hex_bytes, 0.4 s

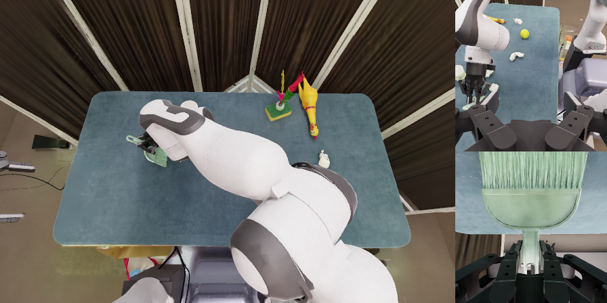R -317 717 323, -82 57 2, -3 0 -100, 21. L -392 410 74, 71 70 9, 13 0 -99, 85. Camera 849, 1 93 37, 100 -1 0

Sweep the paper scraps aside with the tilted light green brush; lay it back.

9A180D5B76A47F570DFFF800800800800800800003
